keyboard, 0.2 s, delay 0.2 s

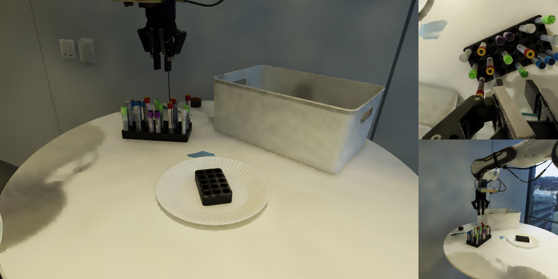R -118 153 750, -1 100 -3, -87 1 49, 30. Camera 346, 1 44 90, 100 -3 0

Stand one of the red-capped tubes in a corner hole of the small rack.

> d6 f12 s8 e3 x1
